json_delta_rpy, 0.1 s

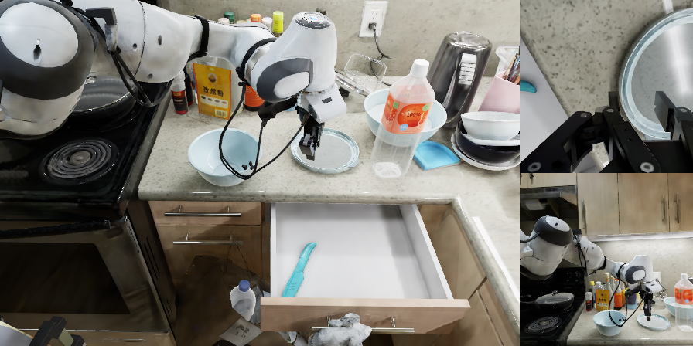R 740 -246 77, 17 -5 -98, 98 -3 18, 40. Camera 33 -372 655, 68 26 -68, 35 -94 0

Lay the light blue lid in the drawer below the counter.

{"arm": {"position": {"x": -0.1, "y": 0.4, "z": -0.6}, "rotation": {"roll": -0.2, "pitch": -0.1, "yaw": 0.1}}}
